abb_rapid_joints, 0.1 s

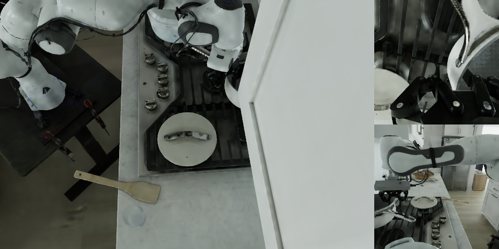R joints 26 43 12 -58 -12 105 65, 665 409 123, 10 2 -99, 49 87 7, 46. Camera 961 -126 983, -31 34 -89, 75 66 -1
MoveAbsJ [25.8,42.7,11.6,-57.7,-11.7,105.4,64.9], vmax, fine, tool0;
g_MoveTo 46.0;

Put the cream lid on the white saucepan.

MoveAbsJ [26.6,42.7,11.8,-50.8,-11.8,98.1,64.0], vmax, fine, tool0;
g_MoveTo 45.4;
